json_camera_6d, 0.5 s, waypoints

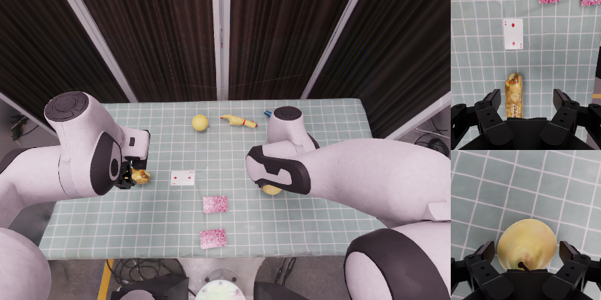R 168 114 880, 4 63 77, -97 22 -13, 85. L -259 54 710, 0 39 92, 0 92 -39, 70. Camera 894, 0 -39 -92
{"right": {"position": [0.168, 0.114, 0.880], "rotation": [0.252, 0.743, -0.620, -0.967, 0.219, -0.130], "gripper": 0.085}, "left": {"position": [-0.259, 0.054, 0.710], "rotation": [1.000, 0.002, 0.003, 0.000, 0.921, -0.389], "gripper": 0.070}}

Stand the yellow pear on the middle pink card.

{"right": {"position": [0.169, 0.116, 0.883], "rotation": [0.249, 0.744, -0.620, -0.968, 0.218, -0.127], "gripper": 0.081}, "left": {"position": [-0.259, 0.055, 0.710], "rotation": [1.000, 0.002, 0.002, -0.001, 0.921, -0.390], "gripper": 0.070}}
